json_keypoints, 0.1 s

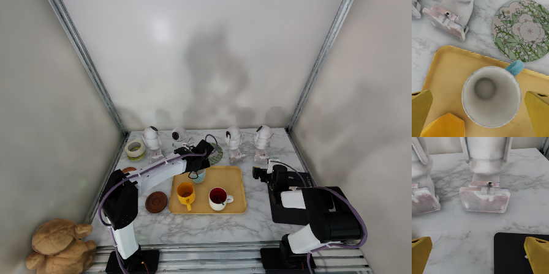R 380 -303 78, 89 -3 -46, -5 -100 -3, 93. L 367 73 147, 56 11 -82, 27 -96 5, 93. Camera -116 -2 841, 69 1 -72, -1 -100 -2
{"right": {"points": [273.2, -300.1, 132.9, 382.4, -246.9, 79.7, 377.1, -359.7, 76.0]}, "left": {"points": [300.0, 59.6, 244.9, 382.3, 18.8, 149.2, 352.3, 127.6, 143.8]}}

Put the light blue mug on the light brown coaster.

{"left": {"points": [297.8, 49.2, 245.0, 374.1, 12.0, 143.1, 342.0, 120.3, 142.1]}}
